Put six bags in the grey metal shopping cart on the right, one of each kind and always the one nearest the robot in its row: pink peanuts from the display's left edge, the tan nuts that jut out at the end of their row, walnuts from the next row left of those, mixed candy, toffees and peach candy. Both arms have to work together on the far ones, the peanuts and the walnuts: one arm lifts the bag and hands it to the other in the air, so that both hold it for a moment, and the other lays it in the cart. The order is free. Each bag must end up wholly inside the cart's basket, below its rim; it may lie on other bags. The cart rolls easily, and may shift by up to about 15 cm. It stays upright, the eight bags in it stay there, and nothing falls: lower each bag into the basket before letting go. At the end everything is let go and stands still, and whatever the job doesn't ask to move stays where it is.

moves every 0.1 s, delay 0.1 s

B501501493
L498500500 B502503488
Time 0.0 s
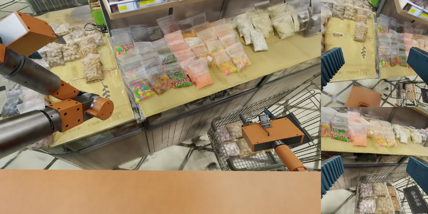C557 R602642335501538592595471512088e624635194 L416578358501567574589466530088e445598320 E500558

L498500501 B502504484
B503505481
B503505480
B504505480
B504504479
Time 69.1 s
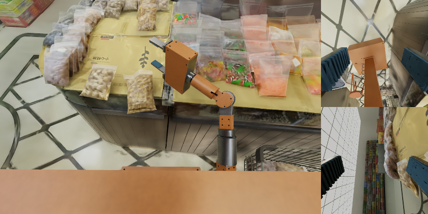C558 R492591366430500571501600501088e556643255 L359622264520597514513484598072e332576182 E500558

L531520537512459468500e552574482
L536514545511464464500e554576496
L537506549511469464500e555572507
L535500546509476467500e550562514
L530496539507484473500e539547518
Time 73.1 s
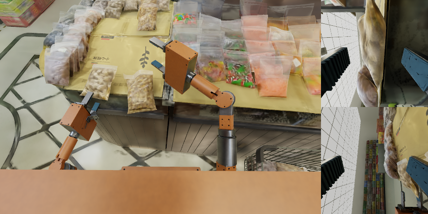C558 R492590366430500571501600501088e556643255 L426639349522500598500600500073e428643201 E500558

L504499513
L503500514
L503500514
L502500508500501500460
L500499502500501500460
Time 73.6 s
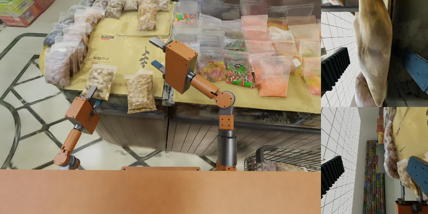C558 R492590366430500571501600501088e556643255 L428639356522500598500600500068e428645207 E500558

L500500500500500500460
L500501500500500500460
L500500500500500500462
L500500500500500500470
L500500500500500500470
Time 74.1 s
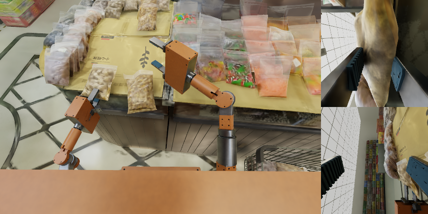C558 R492590366430500571501600501088e556643255 L428638357523500597501600500031e427646208 E500558

L500501500500500500470
L500489500
L500476500
L500466507
L501458514
L499474510
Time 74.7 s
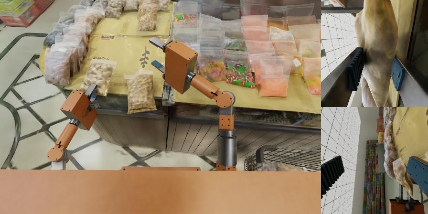C558 R492591366430500571501600501088e556643255 L429629358524502597499600499031e429646211 E500558

L498493503
hold
hold
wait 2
L507496504501502499490e499502507
L526484515503510497490e491507524
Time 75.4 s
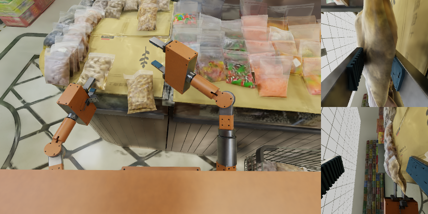C558 R492591366430500571501600501088e556643255 L429624360523500597501600499030e433646219 E500558

L547469525505519495490e481511545
L560456528506525495490e474510562
L566449525506529497490e469506574
L561450518506529499490e468499576
L549457510504525502490e471493568
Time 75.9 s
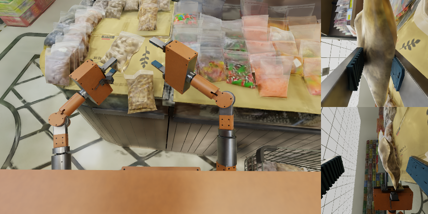C558 R492591366430500571501600501088e556643255 L458605371561490579510599505030e423649243 E500558

L535468504502519503490e477490554
L518480501502511502490e485493533
L505492502501504501490e494497513
hold
hold
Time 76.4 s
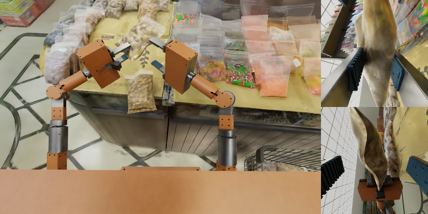C558 R492591366430500571501600501088e556643255 L471593373579490561508599506030e414646265 E500558

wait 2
R497499504
R493499509499501500500
R491499511
R491498510
R491498510
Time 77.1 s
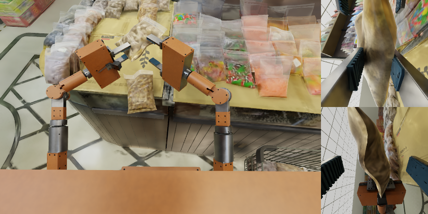C558 R490590369431501572501600500088e554641258 L471593373579490561508600506030e414646265 E500558

R491498510500501499500
R495499507
R495499506
R494499508
R493499508
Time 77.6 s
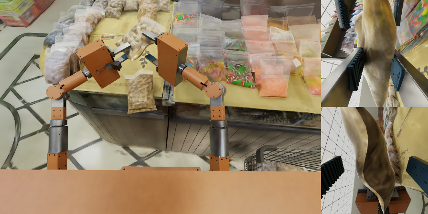C558 R486589374431501573501600500088e551639261 L471593373579490561508599506030e414646265 E500558

R494499507
R495499506500501500500
R495499506
R495500505
R496500505e504500506
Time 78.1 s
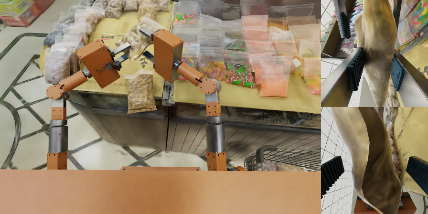C558 R483589378432501573501600500088e550637264 L471593373579490561508599506030e414646265 E500558

R497499504e505501506
R497500503
R497500503
R497500503
R499500502
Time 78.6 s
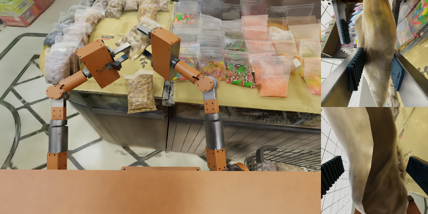C558 R481588379432501573501600500088e550637266 L471593373579490561508599506030e414646265 E500558

R500500501500501500460
R500500501500501500460
R499500500500500500460e504502502
R500501500500500500460e505502502
R501501500500500500460
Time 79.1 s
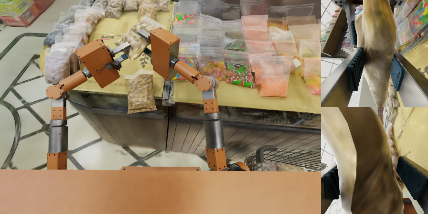C558 R481589380433502574502600499059e550637267 L471593373579490561509599506030e414646265 E500558

R500500500500500500460
R500500500500500500460
R500493500 L500493500
R500486500 L500486500
R500490500 L500491500
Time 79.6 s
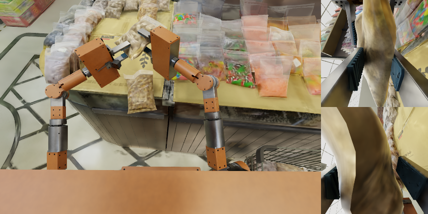C558 R481587380433502574502600499059e550636267 L471591373579490561509599506030e414646266 E500558

R500498500
hold
hold
L500501500500500500540
L500500500500500500540
L500500500500500500537
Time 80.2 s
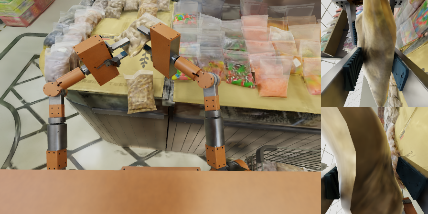C558 R482586380433502574502600499059e549635268 L471589373579489561508599507048e414646267 E500558

L500500500500500500525
L500501500499500500512
hold
hold
hold
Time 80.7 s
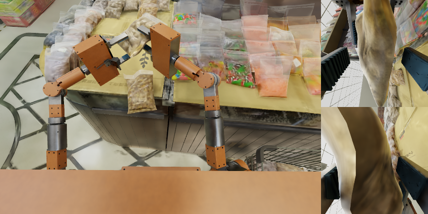C558 R482586380433502574502600499059e549635269 L471589373579490561509599506073e413646267 E500558

hold
R504489495 L489489491
R508479491501499501490 L477478482
R510474490 L473476481
R510475491 L474476480
R506484495 L485486489
R501495499e503501503 L496498499
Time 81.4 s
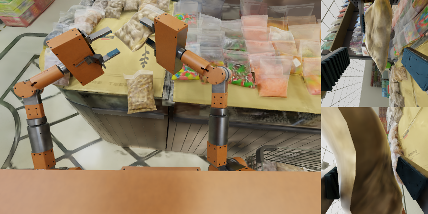C558 R485575376432501573501600501059e548634271 L459577364578489561508599507073e406645268 E500558

hold
hold
hold
hold
R504501499500500501490e501502497
R514504497500500504490e503507490
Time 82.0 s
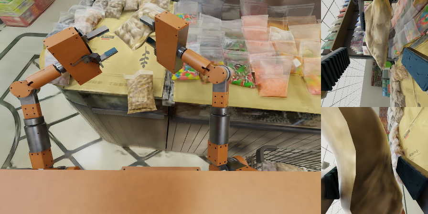C558 R485575376432500573501600500059e549634270 L459577364578489561508599506073e404645269 E500558

R528506493500501507490e506512480
R541510490499503510490e509516471
R554513487500504511490e511518462
R565516482501506511490e513518455
R573516477501508511490e515517449
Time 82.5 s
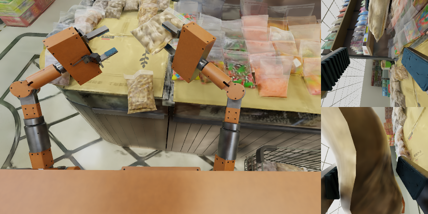C558 R506576369436487576484599503059e552640257 L459577364578489561508599506073e404645269 E500558

R578517472502509510490e515514445
R580515468503511509490e515511443
R577511465503512506490e516507445
R572507462503512504490e515503447
R560505464503510502490e513500453
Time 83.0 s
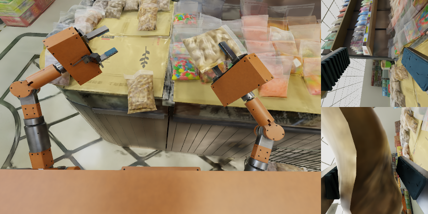C558 R547581352454472585469594514059e560646229 L459577364578489561508599506073e404645269 E500558

R547503468502508501490e511498460
R534502476501506500490e508497470
R519501486501504500490e505498482
R507501495e502499492
R500502499
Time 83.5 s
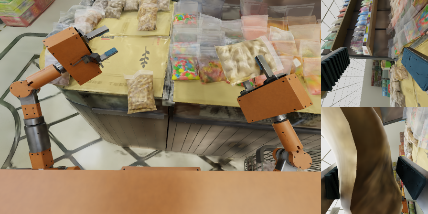C558 R566581339466468588469592522059e564645213 L459577364579489561508599506073e404645269 E500558

hold
hold
hold
R506507498498501500490e502500495
R525524494493505500490e503496482
R550546485487510499490e505491465
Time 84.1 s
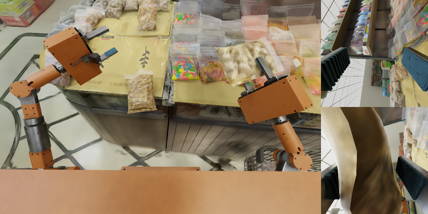C558 R569584339467470590469593520059e564644209 L459577364578489561508599506073e404645269 E500558

R569562472483515497490e506484449
R582570456479518495490e508476439
R589569439476518494490e509468435
R590560426476518492490e510462435
R585546419476517489490e510456438
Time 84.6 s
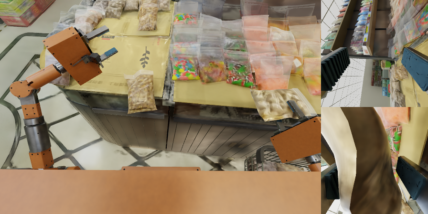C558 R609616316495506600478597494059e568633182 L459577364579489561508599506073e404645269 E500558

R573529422478514488490e510455447
R561515429482512489490e508457456
R544505446486508492490e506465468
R525502468491505495490e504479482
R509500488497502498490e500491493
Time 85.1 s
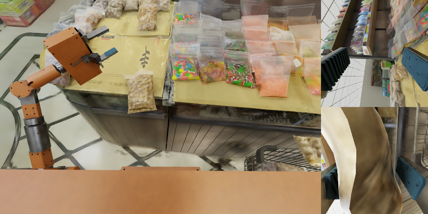C558 R643627279522537590491593464058e572613159 L459577364579489561508599506073e404645269 E500558

R501500498
hold
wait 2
R506514497498501499490e496506505
R520550490493504499490e490519517
R526591484487507500490e484531531
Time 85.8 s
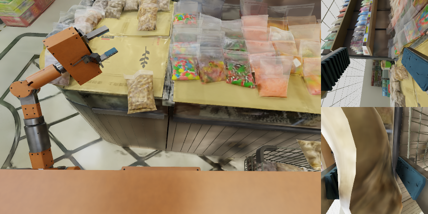C558 R645632278523540589492592461058e571614160 L459577364579489561508599506073e404645269 E500558

R515619484482506503490e479537542
R494625489482502507490e480536546
R478606497486499509490e482528541
R477567501492498507490e488517528
R489524503498499503490e495507511
